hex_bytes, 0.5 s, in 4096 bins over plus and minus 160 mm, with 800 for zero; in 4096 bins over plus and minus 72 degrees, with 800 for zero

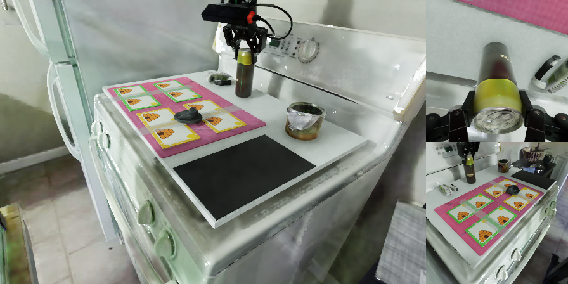R 111 172 759, 22 94 25, -76 0 65, 57. Camera 348, 2 54 84, 100 -4 0

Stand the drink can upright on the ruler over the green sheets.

7F583A720804800802CE0
